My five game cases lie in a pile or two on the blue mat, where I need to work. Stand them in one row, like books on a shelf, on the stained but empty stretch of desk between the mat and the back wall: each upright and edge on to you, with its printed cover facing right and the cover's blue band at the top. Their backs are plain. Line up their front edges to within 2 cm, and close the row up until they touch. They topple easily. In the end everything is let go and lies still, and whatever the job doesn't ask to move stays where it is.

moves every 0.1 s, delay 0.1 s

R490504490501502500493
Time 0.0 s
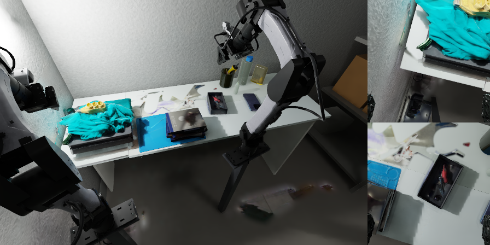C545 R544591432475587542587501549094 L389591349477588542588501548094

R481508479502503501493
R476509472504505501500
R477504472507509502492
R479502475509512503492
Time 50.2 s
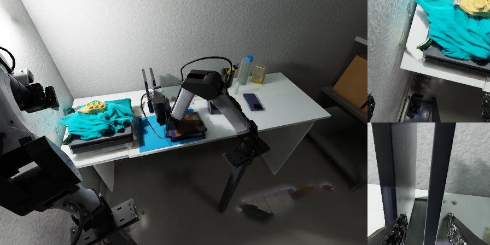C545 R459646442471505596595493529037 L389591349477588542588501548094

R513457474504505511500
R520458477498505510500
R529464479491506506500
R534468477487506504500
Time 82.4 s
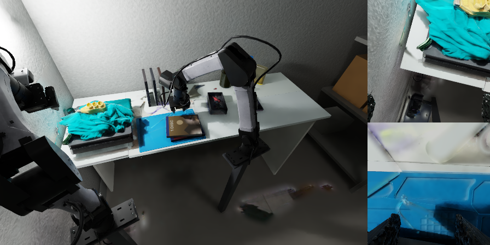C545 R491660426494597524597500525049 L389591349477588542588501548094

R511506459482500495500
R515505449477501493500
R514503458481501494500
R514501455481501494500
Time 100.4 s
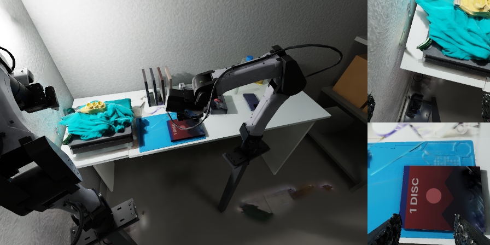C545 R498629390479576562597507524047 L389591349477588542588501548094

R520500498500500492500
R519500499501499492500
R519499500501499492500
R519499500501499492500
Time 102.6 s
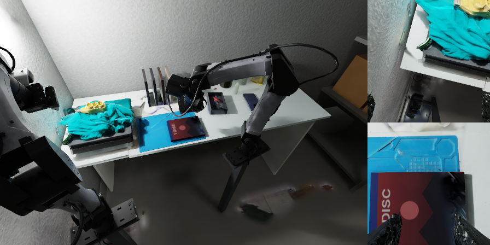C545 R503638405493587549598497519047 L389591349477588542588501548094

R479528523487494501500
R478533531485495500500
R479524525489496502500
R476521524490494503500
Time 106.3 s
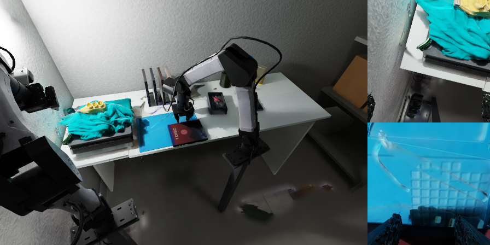C545 R496665412497600502597502526047 L389591349477588542588501548094

R512499476490502494500
R511499482493502495500
R510499485494502495500
R509499486495501495500
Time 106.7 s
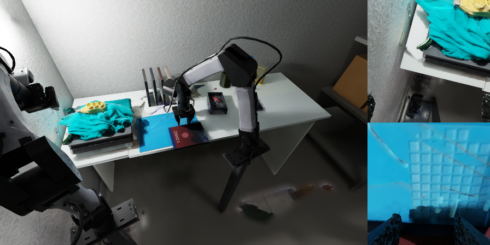C545 R497665408498600495597503525047 L389591349477588542588501548094

R509481489501501496500
R508463492507501498500
R508456487511495496500
R508453486515489495500
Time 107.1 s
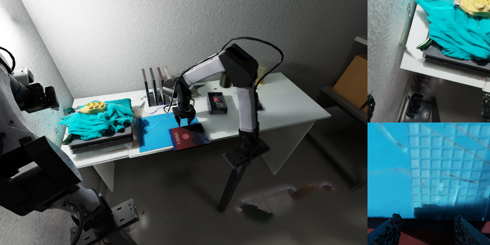C545 R498663405500600495596501526047 L389591349477588542588501548094

R510464484517484492500
R511474485519482490500
R512481487520481490500
R515486488520481490500
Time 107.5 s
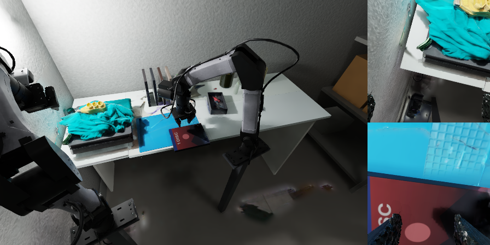C545 R498655397504600508591493541047 L389591349477588542588501548094

R517489488520481489500
R517489489520480489500
R515488489521480490500
R515488490521480491500
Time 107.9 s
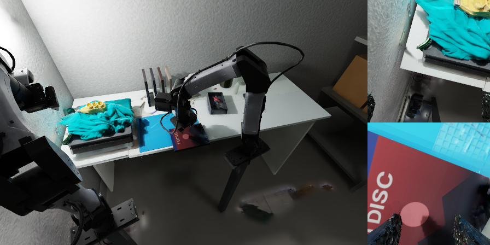C545 R500655390510597524579478558047 L389591349477588542588501548094

R514487490521480491500
R513487491521480492500
R512486492521480492500
R512486492522479491500
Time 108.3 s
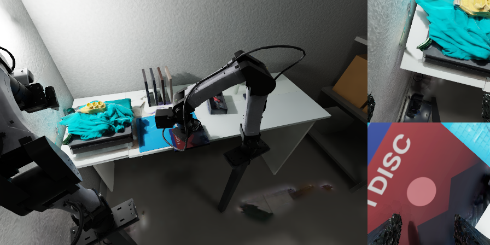C545 R502656382510591540562463569047 L389591349477588542588501548094

R511486492522479491500
R511487492522479491500
R512489492522480490500
R512490493523480489500
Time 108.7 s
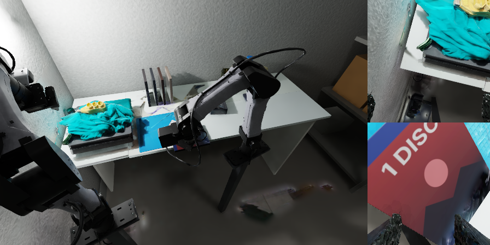C545 R504655374504583556541448575047 L389591349477588542588501548094

R512491492523480489500
R511490492523480490500
R510490493523480491500
R509490494523480492500
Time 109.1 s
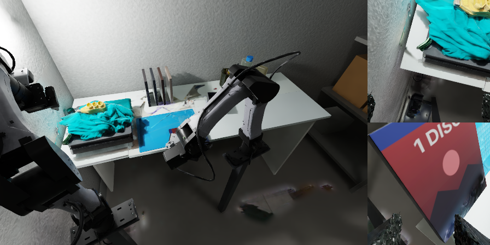C545 R506656367498575567521435573047 L389591349477588542588501548094

R509495497524480492500
R508499500524479492500
R505503505522481493500
R501504507519483495500
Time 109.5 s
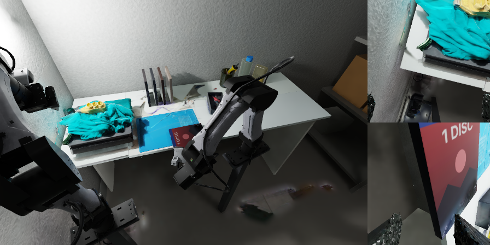C545 R509659363490563577500423563047 L389591349477588542588501548094

R495503506515485497500
R490502506512488500500
R488499506509491501500
R487498507507493502500
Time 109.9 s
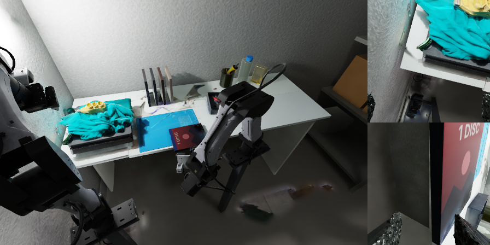C545 R510663364485556582490417555047 L389591349477588542588501548094

R488498508506494501500
R489498509507494501500
R489498511507495501500
R490497510507496501500
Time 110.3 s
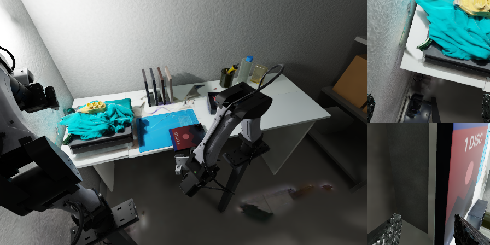C545 R508665365482555581488417554047 L389591349477588542588501548094

R492495508506496501500
R493493506506496501500
R494492506506497501500
R495492506506497501500
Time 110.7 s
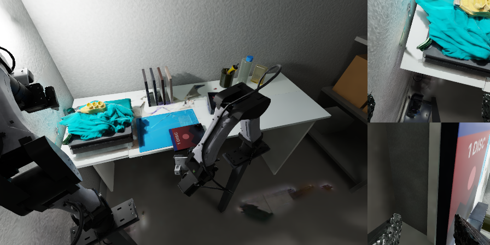C545 R507666365482555581487417554047 L389591349477588542588501548094

R495492506507497501500
R496492505506497501500
R498494504505498501500
R499495503
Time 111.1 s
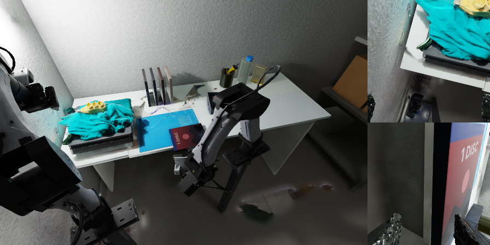C545 R506665366479552583488415551047 L389591349477588542588501548094

R501497502
R502498502
R503499501
R503500501
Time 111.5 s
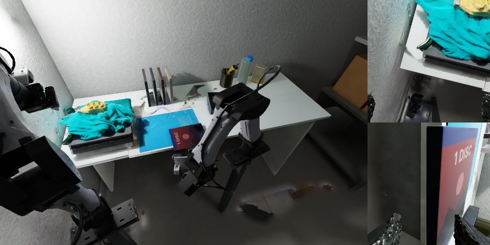C545 R505664367477550584488414549047 L389591349477588542588501548094

R502500501
hold
hold
hold
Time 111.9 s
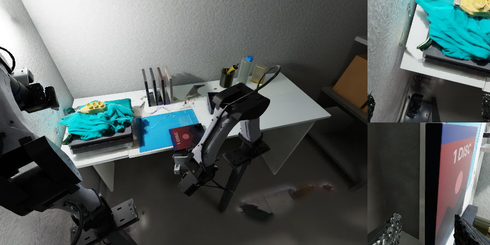C545 R506664367478550584487413548047 L389591349477588542588501548094

hold
R493502506
R486502513
R479503518
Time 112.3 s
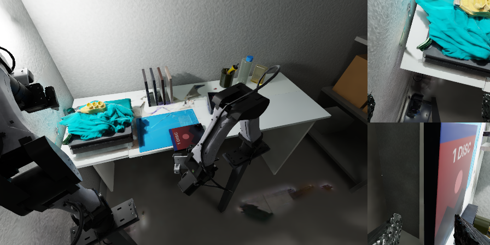C545 R506664368480550584487413548047 L389591349477588542588501548094

R473504517499497501500
R469504514498495502500
R466504513498495503500
R471494508498495504500
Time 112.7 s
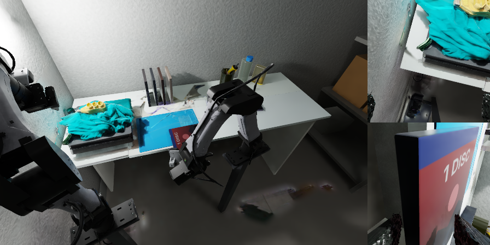C545 R501665376484550585485414548047 L389591349477588542588501548094

R477485502498495505500
R481472498499495506481
R483461497498496507481
R484453499499497507473
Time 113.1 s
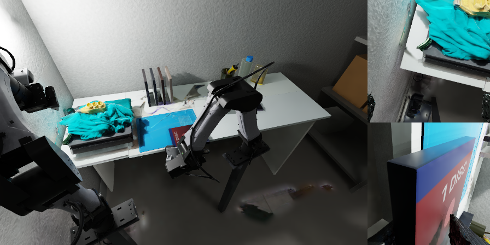C545 R498663379483551584483414548034 L389591349477588542588501548094

R486449501499497505482
R487455500500497504478
R491468497497497501485
R493466497498501508487
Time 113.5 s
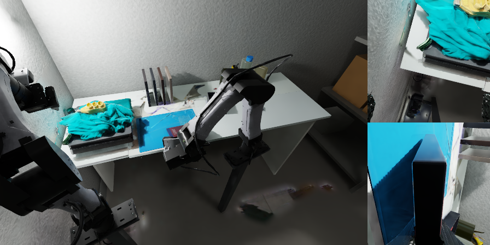C545 R496651380480549585486413547014 L389591349477588542588501548094

R492458498499505517487
R491451500499509526487
R491447503501510530490
R496451510502510532490
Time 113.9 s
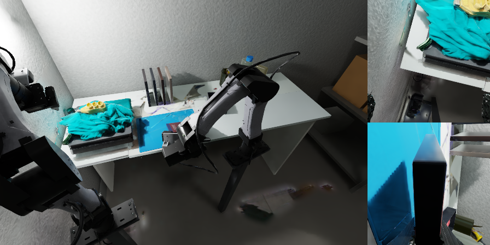C545 R496644380481548586497412548014 L389591349477588542588501548094

R499455515503510533490
R503462523503509535490
R507470528504509535490
R509477531504508535490
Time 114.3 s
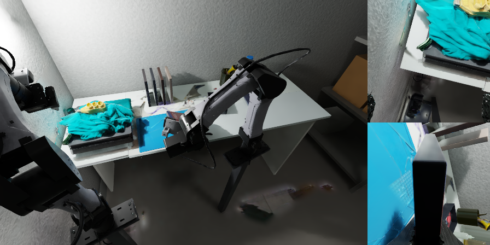C545 R498634385479541589523414545014 L389591349477588542588501548094

R504478530504507538490
R500477528503506540490
R497475528504506540490
R493474528504505540490
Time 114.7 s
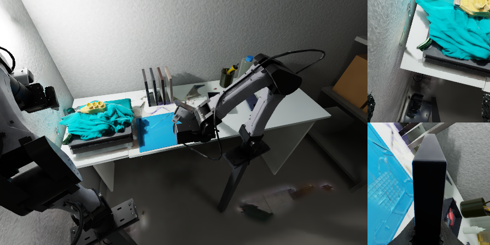C545 R506633396479533592548422539014 L389591349477588542588501548094

R491474529505505540490
R488473530505504541490
R485469531505503542490
R482467533505502544490
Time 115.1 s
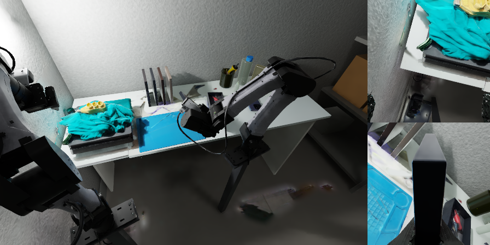C545 R509634406479526594568434533014 L389591349477588542588501548094

R480466535505501546490
R478466537505499549490
R477468538506497549490
R477467538507496550490
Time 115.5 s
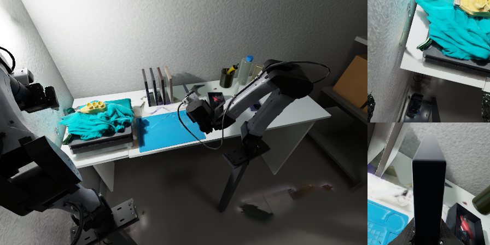C545 R510634417482519597584452525014 L389591349477588542588501548094

R477464538508495551490
R474462539509494547490
R473462539510492542490
R471460531510491536490
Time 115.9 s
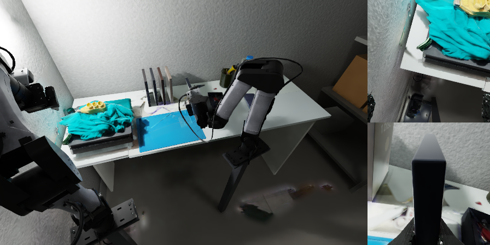C545 R510637431484514598595474519014 L389591349477588542588501548094

R466461532510490530490
R463464533510489525490
R462467538510490521490
R461470538509490519490
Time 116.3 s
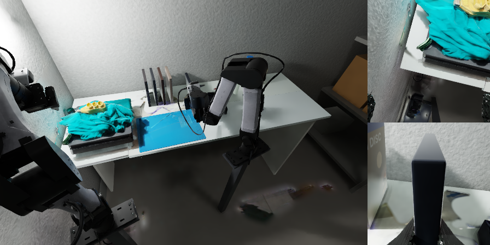C545 R507638442484511598598487517014 L389591349477588542588501548094

R459472535509490516490
R460473531509490514490
R467473520509490513490
R470475516508491511490
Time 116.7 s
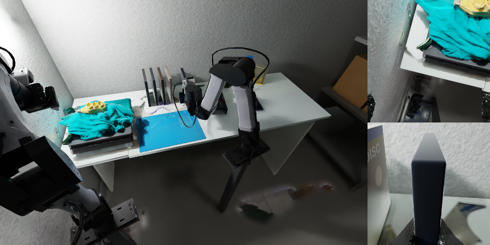C545 R500638454483509598598493518014 L389591349477588542588501548094

R472477514508492510490
R472479515508492510490
R474480513507492509490
R477480510507492509490
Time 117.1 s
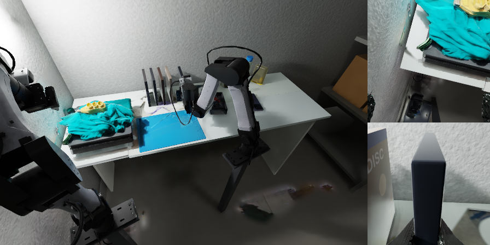C545 R496639458482507598598495519014 L389591349477588542588501548094

R479483507507492508490
R480485504506492508490
R480488502506492507490
R480490501506492507490
